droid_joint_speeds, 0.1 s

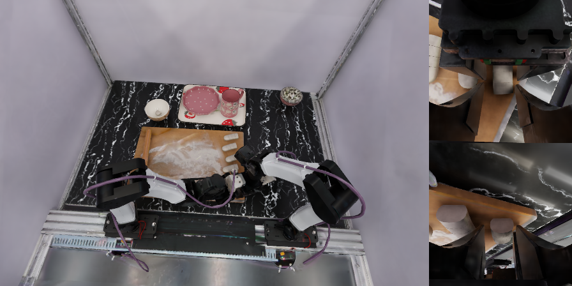R joints 41 88 44 -45 -8 107, 147 -101 30, -7 12 -99, -91 -41 1, 45. L joints -73 98 36 26 -5 -4, 138 -75 37, 34 -75 -57, -91 -41 0, 45. Camera -162 1 934, 51 0 -86, 4 -100 2

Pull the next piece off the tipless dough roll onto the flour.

[0.00, 0.00, 0.00, 0.00, 0.00, 0.00, 1.00, 0.00, -0.01, -0.05, 0.03, 0.01, 0.01, 1.00]
